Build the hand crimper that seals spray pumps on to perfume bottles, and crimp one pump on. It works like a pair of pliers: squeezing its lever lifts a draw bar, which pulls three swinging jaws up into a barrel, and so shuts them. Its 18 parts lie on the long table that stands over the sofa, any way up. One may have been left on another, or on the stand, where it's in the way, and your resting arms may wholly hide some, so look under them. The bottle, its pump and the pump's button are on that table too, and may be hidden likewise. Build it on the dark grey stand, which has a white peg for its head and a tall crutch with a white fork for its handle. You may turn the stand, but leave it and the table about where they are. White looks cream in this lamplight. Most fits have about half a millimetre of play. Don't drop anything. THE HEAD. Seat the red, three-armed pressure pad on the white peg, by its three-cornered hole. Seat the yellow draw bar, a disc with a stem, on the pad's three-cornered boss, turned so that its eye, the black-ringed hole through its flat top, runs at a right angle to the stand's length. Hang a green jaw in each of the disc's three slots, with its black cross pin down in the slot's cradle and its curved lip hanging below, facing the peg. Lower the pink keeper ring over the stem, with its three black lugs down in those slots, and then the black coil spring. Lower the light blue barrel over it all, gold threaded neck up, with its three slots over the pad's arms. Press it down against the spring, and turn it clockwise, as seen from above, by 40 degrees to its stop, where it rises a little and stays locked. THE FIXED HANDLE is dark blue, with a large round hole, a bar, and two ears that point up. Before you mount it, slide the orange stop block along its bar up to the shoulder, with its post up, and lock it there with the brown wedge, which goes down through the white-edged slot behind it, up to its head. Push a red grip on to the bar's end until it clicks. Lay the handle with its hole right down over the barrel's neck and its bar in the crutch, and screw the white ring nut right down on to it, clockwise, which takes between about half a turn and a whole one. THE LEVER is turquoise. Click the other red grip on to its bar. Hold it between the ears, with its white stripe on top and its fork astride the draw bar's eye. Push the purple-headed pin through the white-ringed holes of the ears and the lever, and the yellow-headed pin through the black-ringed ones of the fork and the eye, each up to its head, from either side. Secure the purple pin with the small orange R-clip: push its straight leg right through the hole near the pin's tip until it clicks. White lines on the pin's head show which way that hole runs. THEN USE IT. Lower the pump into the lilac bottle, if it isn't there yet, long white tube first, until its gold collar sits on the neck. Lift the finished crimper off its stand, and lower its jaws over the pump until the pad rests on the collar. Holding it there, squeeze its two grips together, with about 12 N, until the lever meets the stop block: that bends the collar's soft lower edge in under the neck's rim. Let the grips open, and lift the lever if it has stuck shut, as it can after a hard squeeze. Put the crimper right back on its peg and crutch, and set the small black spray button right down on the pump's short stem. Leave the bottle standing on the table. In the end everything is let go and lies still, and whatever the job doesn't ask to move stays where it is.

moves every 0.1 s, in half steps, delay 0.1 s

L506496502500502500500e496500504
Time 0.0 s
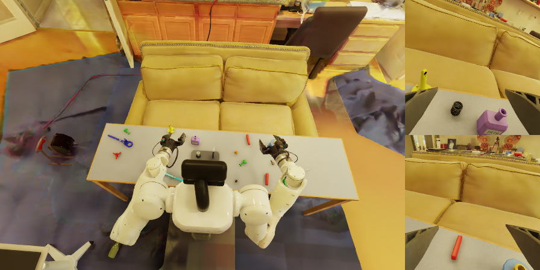C561 R595770394478533592597494525085e566768266 L461780409530535589592466482086e410756268

L526488502502510502500e485496515
L550476503506520504500e470490530
L574466499508530505500e457484545
L588464494509538507500e448474558
L593468482509544511500e440464568
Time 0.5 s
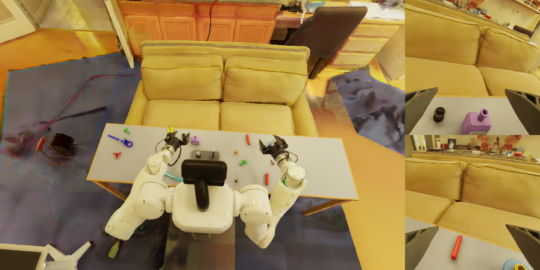C561 R595770394478533592597494525085e566768266 L473775409544533584589470465086e404753275

L586476470507548516500e437448572
L575488459505548520500e435434576
L555502452502548524500e437418574
L530514446498546528500e444404568
L497524448496540532500e450390555
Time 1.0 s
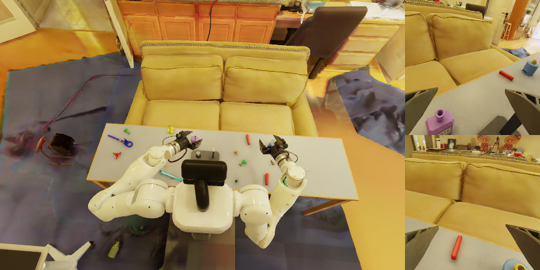C561 R595770394478533592597494525085e566768266 L492772398570540559569486429086e388736293

L468530448494534532500e459380543
L439530456490526535500e470374526
L415526464488518535500e481374511
L400516471488510533500e492378497
L390508475488504529500e499386482
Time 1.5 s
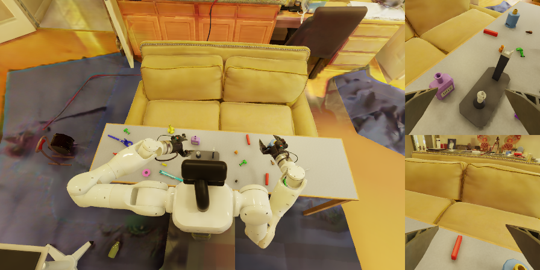C561 R595770394478533592597494525085e566768266 L479779385566566536551497414086e379705301

L390498479490500527500e508396473
L395490485491496523500e512410469
L407484486493494518500e516426465
L423484489495492514500e516444469
L445484492497492508500e512460475
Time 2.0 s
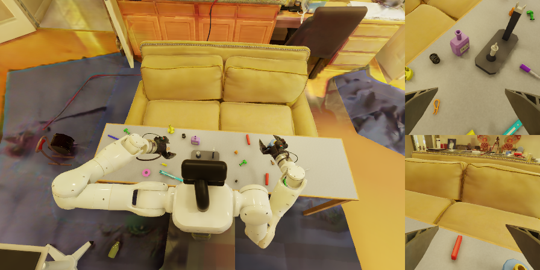C561 R595770394478533592597494525085e566768266 L453778380550581531553500415086e381681295

L468490494498496504500e507478484
L488496499e504492494
hold
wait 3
R492500499498496498500e510498499
R473502492487484493500e536488498
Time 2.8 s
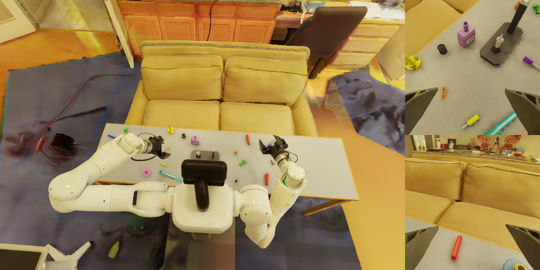C561 R595770394478534592597494525085e568768266 L447776379547583531555500416086e383676292

R450508477477468485500e570474497
R437510462468460478500e592460498
R434518444458456475500e604446501
R437520430454456475500e607434507
R449520423456462477500e597426510
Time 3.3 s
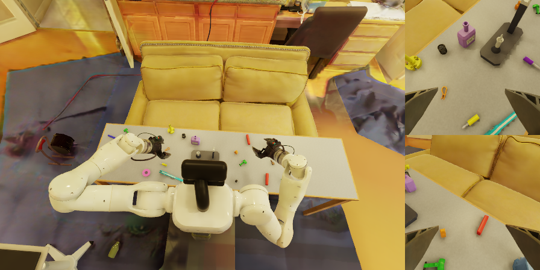C561 R580773382459565564580493559085e588757267 L447776379547583531555500416086e383676292

R461518424458468479500e581428511
R474512436467478482500e561440514
R485506461479488489500e535462508
R495504482492494497500e514484503
R500502496
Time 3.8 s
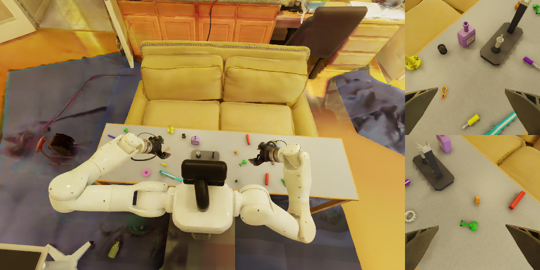C561 R574776369459583539568500573085e603745269 L447776379547583531555500416086e383676292

hold
hold
hold
L464512504503508512460
L430524509506516524460
L399534515508522532467
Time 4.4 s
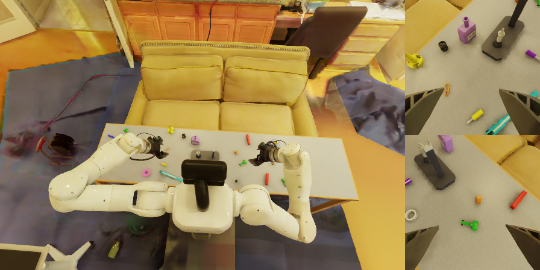C561 R573776369459583538568500573085e603744269 L442778380543585530550505414061e383676293

L385540516508528536486
L375544518504528536495
L377544518502528536500
L379542520502528536500
L381542518500530534500
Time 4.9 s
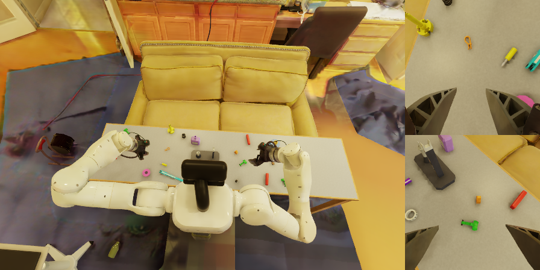C561 R574776369459583538568500573085e603744269 L411789384520594526520522405038e383677297

L379542518496532534500
L377542518494530534500
L379540520494530532500
L379542518492532531500
L397536519492528527500
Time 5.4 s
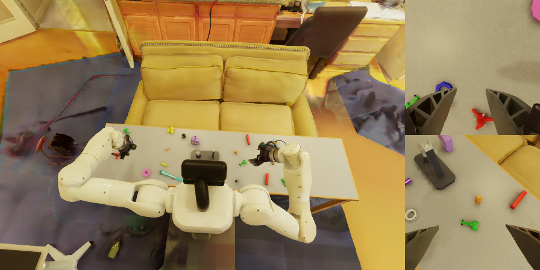C561 R574776369459583538568500573085e603744269 L379800388496598519482518403038e381686305

L431522513493514516500
L421522517493518518500e518470563
L407528518489526523500e530450588
L406534504485524523500
L446522498493512513500
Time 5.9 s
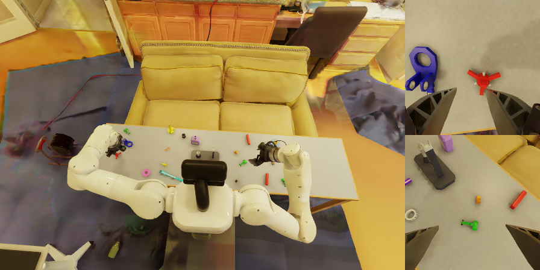C561 R574776369459583538568500573085e603744269 L354808392479597513456502410038e383690316

L480508497
hold
hold
hold
hold
L498516500500498500487
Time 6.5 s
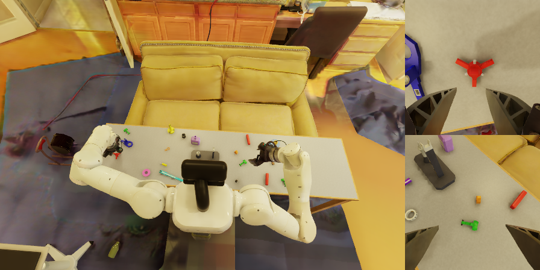C561 R574776369459583538568500573085e603744269 L352809391477597512456501410038e385690320

L494530500498498500487
L492532501498500502494
L492524501
L496520500
L496516502
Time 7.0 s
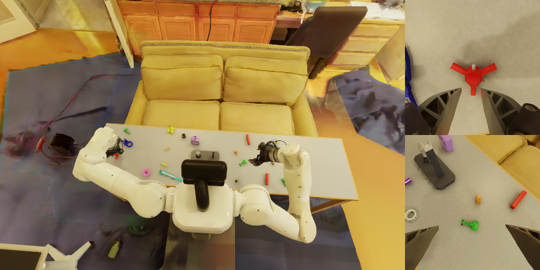C561 R574776369459583538568500573085e603744269 L351816392477597512456500410026e387692325

L496514502
L494514500
L494512502
L496512502
L498508502
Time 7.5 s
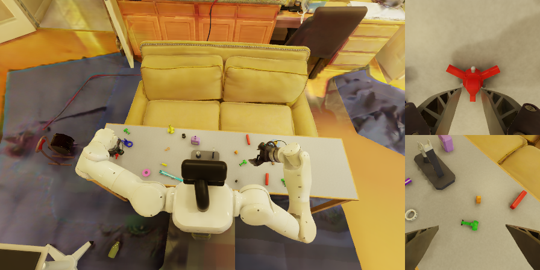C561 R574776369459583538568500573085e603744269 L349820392476596512456500410026e388693327

hold
L500500502500500500474
L502498502500500500474
L502498502500500500489
L502500500500500500495
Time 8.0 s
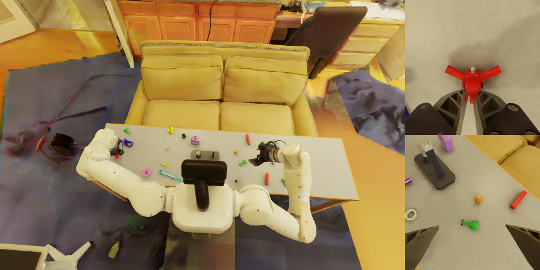C561 R574776369459583538568500573085e603744269 L349820392476596511456500410006e387694327

L500500500500500500495
L500500500500500500495
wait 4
L508470501504502498495
L518442501506504498495
L542440497518510493495
L563466506521514489495
L581482511521514487495
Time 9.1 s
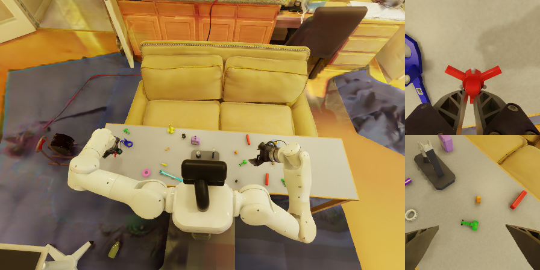C561 R574776369459583538568500573085e603744269 L355810391481596521451510413006e383689313

L573472511523514488495e502448468
L604464501533522486495e519392485
L623460482535528488495
L640482471525526490495
L647494478518524495495
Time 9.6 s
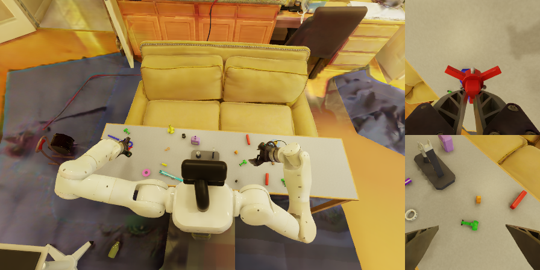C561 R574776369459583538568500573085e603744269 L378801395495587548439536429006e383678304

L654496490512522497495
L650498494510520501495
L654496496506518504495
L654496492502516506495
L654486498500518506495
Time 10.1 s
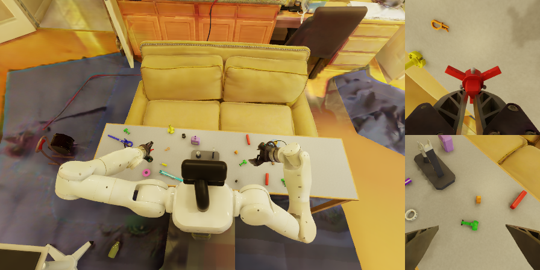C561 R574776369459583538568500573085e603744269 L414800393501582557427539444006e383683304

L652484498496516506495
L651476504497514508495
L643466507497510512495e573786511
L667454513491514513495e615718603
L681456508483518513495e599564696
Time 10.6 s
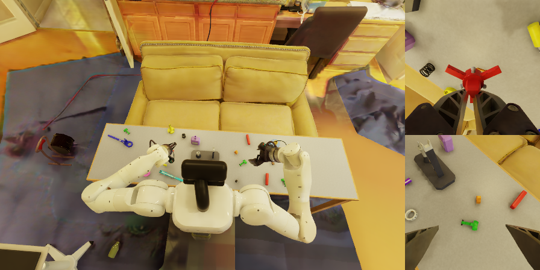C561 R574776369459583538568500573085e603744269 L453796391499587549417526451007e388728308

L659462507475516516495
L638472503464512524495e608306761
L627476504462510531495e642302731
L601478513464508538495e665314689
L546502525480502533495e626364618
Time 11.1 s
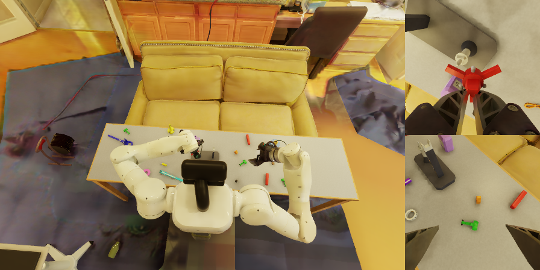C561 R574776369459583538568500573085e603744269 L487793388500596528410513458006e407725344

L500528536499496520495e563432544
L487532513501496508495
L496514498
hold
hold
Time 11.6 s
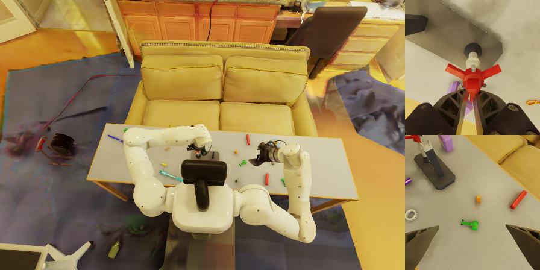C561 R574776369459583538568500573085e603744269 L489796391489597524410500457007e422709358

L502504500498502500495
L502510498
L502512498
L502514496e506468506
L500514498e509460507
L492510507
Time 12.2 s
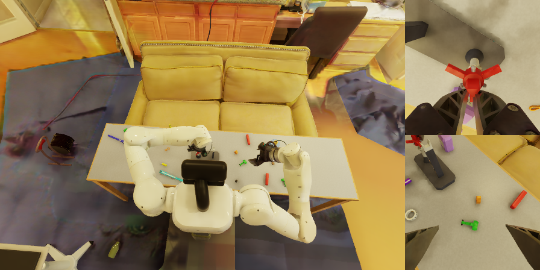C561 R574776369459583538568500573085e603744269 L490798390490597522409500457007e423707358

L496512502
L500512500
L500514500e508478503
L500516498e510472505
L498512502
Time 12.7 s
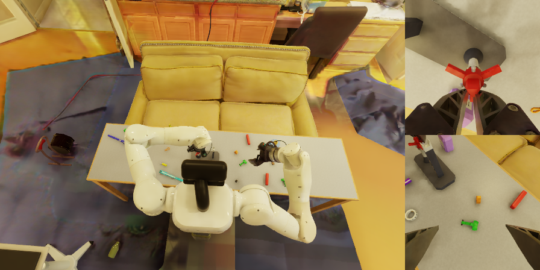C561 R574776369459583538568500573085e603744269 L490801391489597523410500457007e424704359

L500512500
L500506500
L500504500
L500500500
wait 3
L500500500500500500515
L500500500500500500515
L500500500500500500511
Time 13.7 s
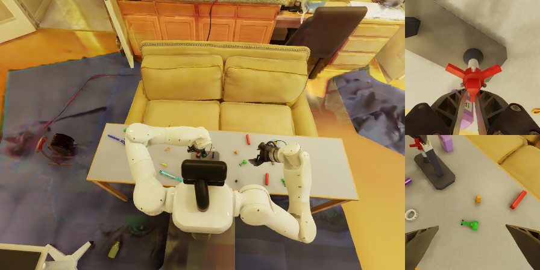C561 R574776369459583538568500573085e603744269 L490802391489597523410500457014e425702360

hold
hold
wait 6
L504468494
L505436486
L474450526502498498524
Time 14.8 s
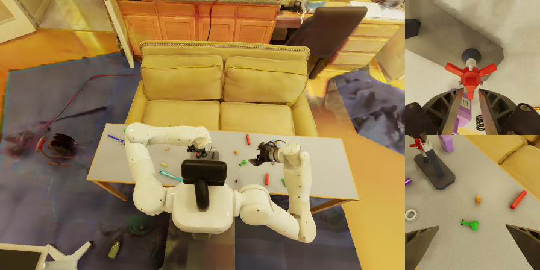C561 R574776369459583538568500573085e603744269 L490799390488597522410499457020e424701359

L436482564502496500524e461466481
L408502590500492502512e458472479
L398508599500494502500
L392512601502492500500
L396514599502492500500
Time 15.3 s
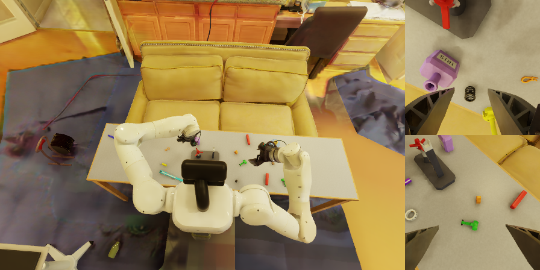C561 R574776369459583538568500573085e603744269 L472795408488597523411500455043e416696355

L398516597500492500500
L396516597500490500500
L406512586500490500500
L417512574500492502500
L457508541
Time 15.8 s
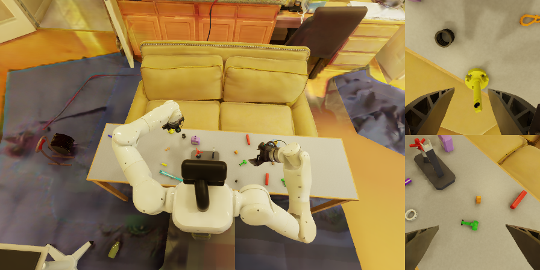C561 R574776369459583538568500573085e603744269 L446799434487597522413500450043e414698354

L485504511
L502502500
hold
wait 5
L500516502500502500489
L498530504500502500489
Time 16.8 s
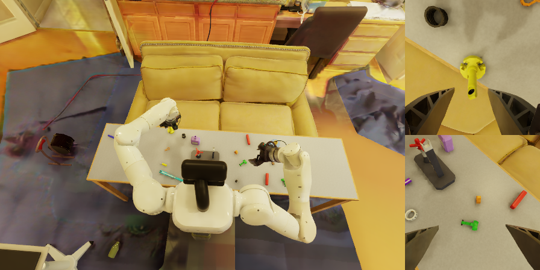C561 R574776369459583538568500573085e603744269 L444800435487597522414500449041e415700355

L494532504500500500493
L494524504
L496518504
L496516504
L496514504
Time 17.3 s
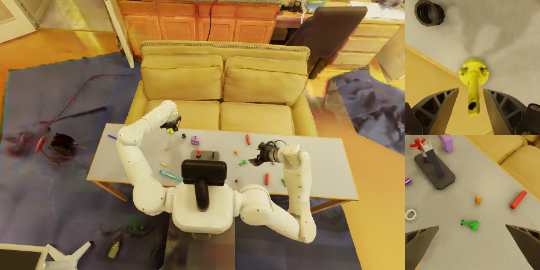C561 R574776369459583538568500573085e603744269 L443806437487597522414500449033e417703356

L496514504
L496514504
L496512502
L496506500
hold
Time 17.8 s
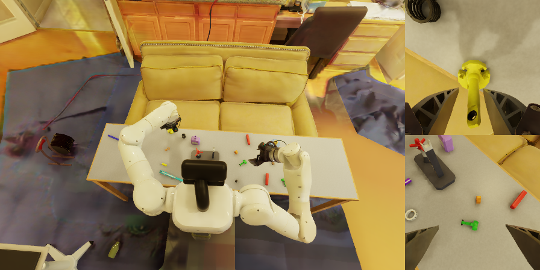C561 R574776369459583538568500573085e603744269 L443809437487597522414500449033e418704356

L498500502500502500468
L498500502500502500468
L498500500500500500483
L500500500500500500488
L500500500500500500488
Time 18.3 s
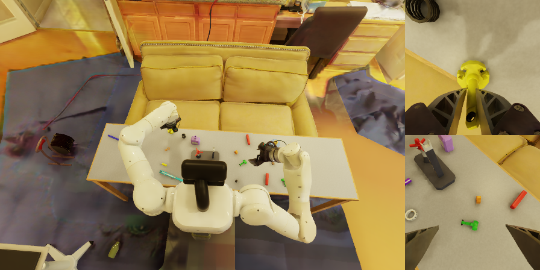C561 R574776369459583538568500573085e603744269 L443809437487597522413500450014e417704356

L500500500500500500488
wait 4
L504472496500502500490
L509446491500506500490
L542438465500526498490
L572448435496542498490
L589454416496552498490
L590450414498554498490
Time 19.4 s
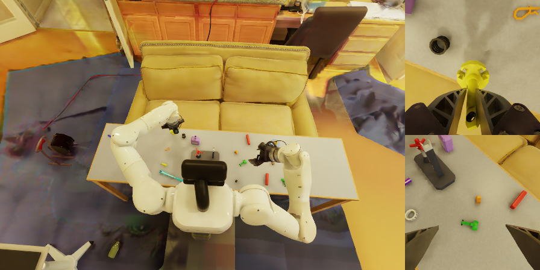C561 R574776369459583538568500573085e603744269 L454797425493597523404500474014e411697352

L590450410498556498490
L590450410498556500490
L588450412500554500490
L588448414502554498490e489488489
L588450412504554498490e491490493
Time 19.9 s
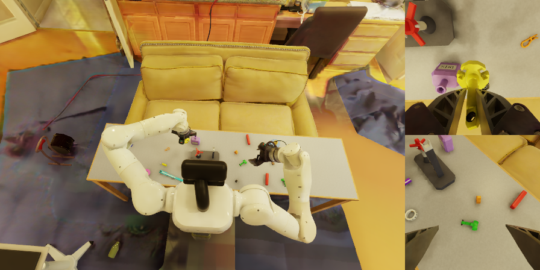C561 R574776369459583538568500573085e603744269 L474787405504598522402500518014e407690348

L588450412504554498490
L575466425504548498490
L560480442504538498490
L532514466502520500490
L513538489502506500490
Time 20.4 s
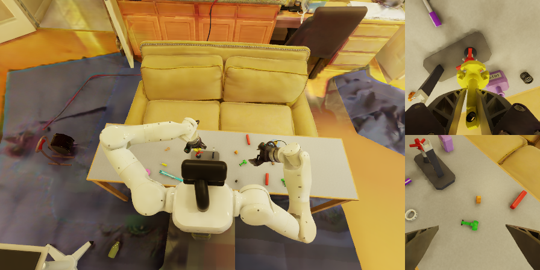C561 R574776369459583538568500573085e603744269 L492779387514597521416500555014e407688348

L500532496
L500510494
hold
hold
L500504500500502500490
L500508500
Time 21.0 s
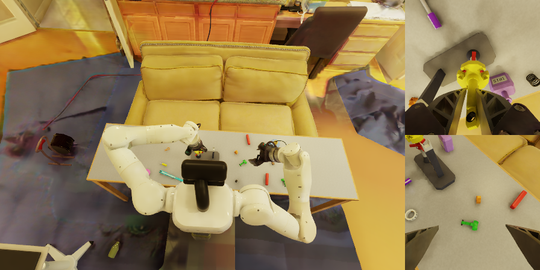C561 R574776369459583538568500573085e603744269 L492784386514597521417500556014e408691349

L498512498
L498512500
L500512500
L500512500
L500512500
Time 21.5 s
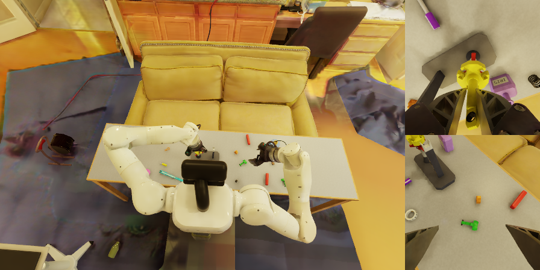C561 R574776369459583538568500573085e603744269 L492786386514597521418500557014e408692350

L500512500
L500512500
L500510500
L500506500
hold
